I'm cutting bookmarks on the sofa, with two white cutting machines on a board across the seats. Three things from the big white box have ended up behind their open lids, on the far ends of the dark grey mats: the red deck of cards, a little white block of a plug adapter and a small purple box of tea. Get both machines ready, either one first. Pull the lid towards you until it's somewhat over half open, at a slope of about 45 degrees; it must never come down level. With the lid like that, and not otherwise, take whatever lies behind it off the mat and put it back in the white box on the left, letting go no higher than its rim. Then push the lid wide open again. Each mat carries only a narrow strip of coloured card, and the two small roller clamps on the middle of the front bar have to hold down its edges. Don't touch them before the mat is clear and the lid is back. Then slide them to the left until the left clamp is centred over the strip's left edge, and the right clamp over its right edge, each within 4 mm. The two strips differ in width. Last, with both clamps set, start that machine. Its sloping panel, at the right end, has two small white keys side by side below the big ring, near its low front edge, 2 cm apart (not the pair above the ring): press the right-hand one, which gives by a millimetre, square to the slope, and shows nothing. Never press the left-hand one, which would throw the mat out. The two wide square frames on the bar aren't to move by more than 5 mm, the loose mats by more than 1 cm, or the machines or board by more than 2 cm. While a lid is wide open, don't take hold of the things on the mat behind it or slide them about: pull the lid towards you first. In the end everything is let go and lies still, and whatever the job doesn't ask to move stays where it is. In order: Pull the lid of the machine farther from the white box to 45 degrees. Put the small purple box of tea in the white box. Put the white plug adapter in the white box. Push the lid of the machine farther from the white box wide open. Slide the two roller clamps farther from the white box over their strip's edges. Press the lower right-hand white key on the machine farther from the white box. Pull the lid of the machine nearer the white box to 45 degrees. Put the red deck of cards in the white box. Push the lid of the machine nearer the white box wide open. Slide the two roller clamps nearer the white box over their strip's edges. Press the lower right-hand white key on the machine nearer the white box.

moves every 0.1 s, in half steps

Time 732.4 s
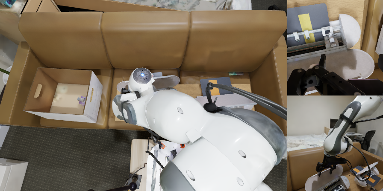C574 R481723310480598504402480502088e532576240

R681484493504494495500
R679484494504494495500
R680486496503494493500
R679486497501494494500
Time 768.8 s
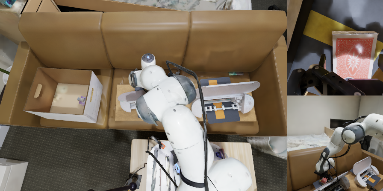C574 R500790359500600500449500586089e515638284

R501498497500500500460
R501498497500500500460
R501498497500500500460
R501498497499500498460
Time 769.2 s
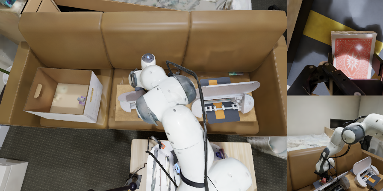C574 R500790359500600500449500586066e515638284

R501498497499500498460
R501498497499500498460
R501498497499500498460
hold
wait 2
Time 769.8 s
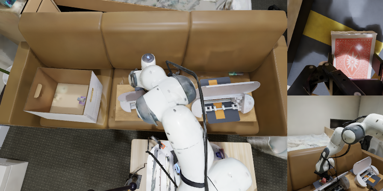C574 R500790359500600500449500586066e515638284

hold
hold
hold
hold
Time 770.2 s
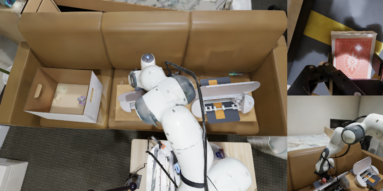C574 R500789359500600500449500586066e515637284

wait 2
R502448499
R500398500
R488340496501496502490
R475300487502494503490
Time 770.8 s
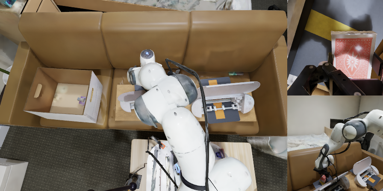C574 R498778361500600500449500586066e515630281

R450290470504480507490
R433298455508468509490
R429312448510462508490
R429324446510460508490
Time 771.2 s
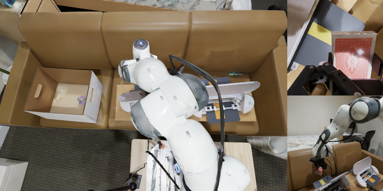C574 R487749359495600504440494579066e515608272

R422334445510460508490
R416340447511460510490
R395364444514458510490
R376384440514458510490
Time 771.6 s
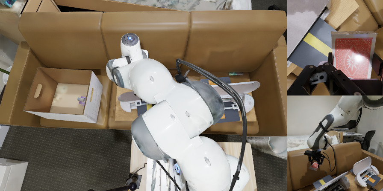C574 R471726352488599507427486567066e517595261

R355424434514458510490
R342454433513458509490
R338482437514460507490
R337498446517462508490
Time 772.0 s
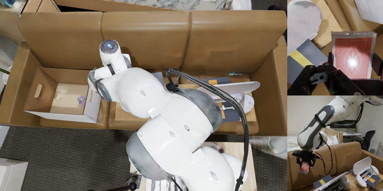C574 R446719339482598507417481552066e514591254

R333500458518464510490
R326504467518464510490
R322504472519464511490
R317504475518466512490
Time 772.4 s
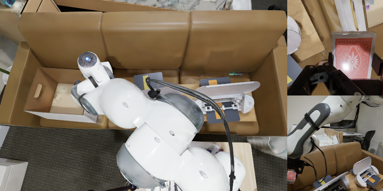C574 R422718328477597509410475536066e507594251

R315506474518466512490
R312504474518466512490
R313506475519466514490
R314510477517466515490
